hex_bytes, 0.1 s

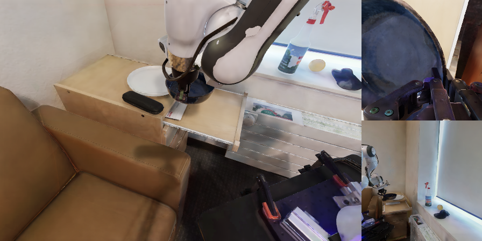R 33 361 485, 5 95 30, -20 31 -93, 6. Camera 470, 4 70 72, 100 -6 0

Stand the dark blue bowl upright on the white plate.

78079E81A800800800FFE
